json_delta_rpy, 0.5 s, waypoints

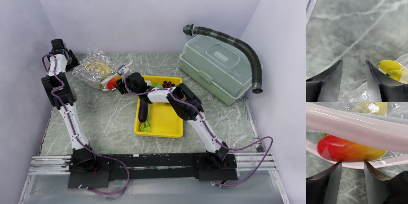R 438 194 60, 57 78 -26, 81 -59 -2, 38. L 575 474 58, 59 13 -80, 46 -87 20, 39. Camera -206 22 942, 51 -2 -86, -2 -100 1

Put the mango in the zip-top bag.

{"right": {"position": {"x": -1.8, "y": 0.1, "z": 17.5}, "rotation": {"roll": 2.9, "pitch": -3.0, "yaw": 1.9}}, "left": {"position": {"x": 6.1, "y": -3.8, "z": -10.1}, "rotation": {"roll": 1.6, "pitch": 0.0, "yaw": -0.5}}}
